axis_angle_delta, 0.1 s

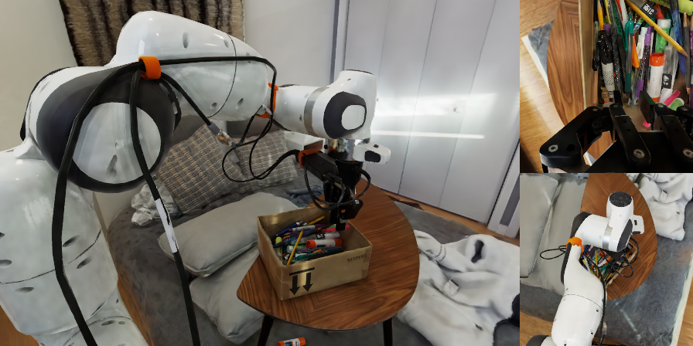R 498 -157 145, -14 -2 -99, 62 77 -10, 22. Camera -58 -335 566, 72 53 -45, 58 -82 -3

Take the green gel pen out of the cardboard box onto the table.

position: 0.3 0.1 -1.3; rotation: 0.31 0.82 0.48 0.2; gripper: 2.1
